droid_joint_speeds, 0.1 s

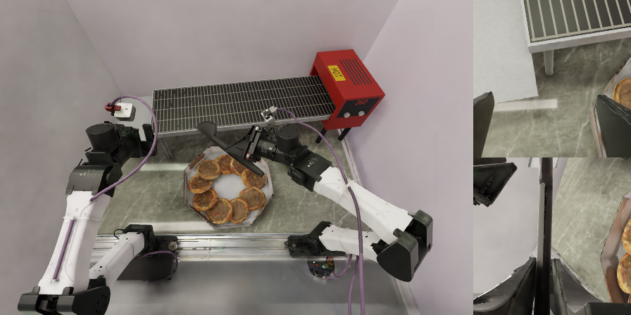R joints 40 66 55 -2 -18 56, 238 6 309, 50 83 -23, 32 -43 -84, 14. L joints -2 49 57 -34 1 0, 286 296 288, 90 -3 -43, -3 -100 0, 81. Camera -121 -3 856, 51 -1 -86, -1 -100 1

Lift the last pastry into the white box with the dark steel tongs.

[0.16, 0.37, 0.65, -0.25, 0.67, -0.45, 1.00, 0.00, 0.00, 0.00, 0.00, 0.00, 0.00, 0.05]
